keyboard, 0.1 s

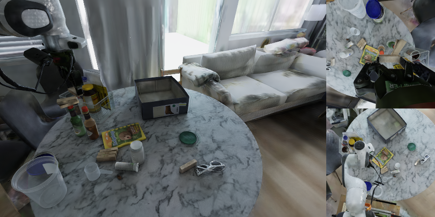R -358 316 577, 0 100 -1, -77 0 64, 73. Camera 567, 0 57 82, 100 0 0

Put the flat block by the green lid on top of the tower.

> a10 w2 x40
